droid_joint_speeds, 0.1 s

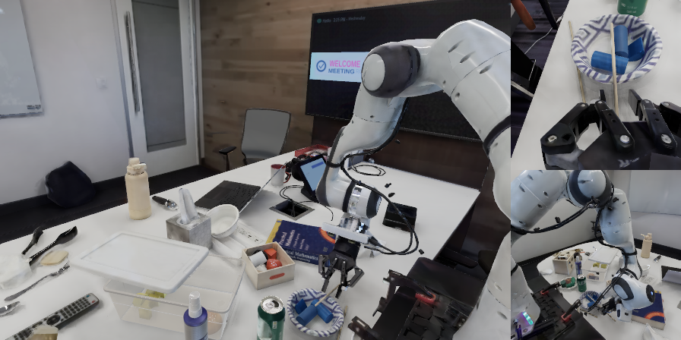R joints -25 52 -8 -120 50 126 9, 358 -120 32, -9 69 -71, 100 6 -7, 39. Camera 89 543 646, 62 -71 -34, -75 -67 3

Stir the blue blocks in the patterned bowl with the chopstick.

[-0.01, -0.02, 0.01, -0.02, 0.00, 0.02, -0.01, 1.00]
